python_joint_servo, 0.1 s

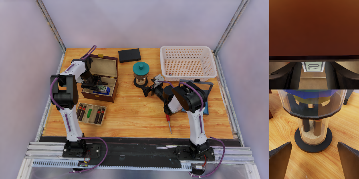R joints 27 126 39 86 -13 0, 416 -54 57, 77 64 -3, 64 -77 0, 84. L joints 0 120 88 -58 6 -81, 388 257 38, 0 -10 -100, 99 -15 1, 40. Camera -167 0 976, 50 3 -86, 2 -100 -2
right.servo_j([0.466, 2.196, 0.675, 1.500, -0.229, -0.004])
right.gripper.move(0.084)
left.servo_j([0.009, 2.089, 1.543, -1.018, 0.097, -1.409])
left.gripper.move(0.040)

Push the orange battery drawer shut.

right.gripper.move(0.085)
left.servo_j([0.007, 2.109, 1.514, -0.984, 0.086, -1.413])
left.gripper.move(0.000)
